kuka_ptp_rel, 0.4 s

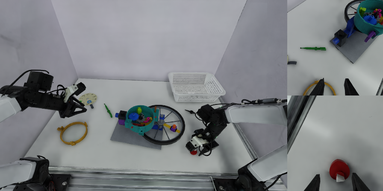R joints 25 85 39 -45 -20 -93, 161 -259 30, -17 30 -94, 88 48 0, 49. L joints -6 57 50 -45 34 37, 248 282 211, 44 -60 -67, -81 -59 -1, 25. Camera -174 11 666, 75 0 -66, 2 -100 2

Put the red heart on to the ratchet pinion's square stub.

R: PTP_REL {A1 0.61, A2 0.98, A3 -0.96, A4 2.17, A5 0.01, A6 0.67}
R: GRIP(49.7)
L: GRIP(24.1)
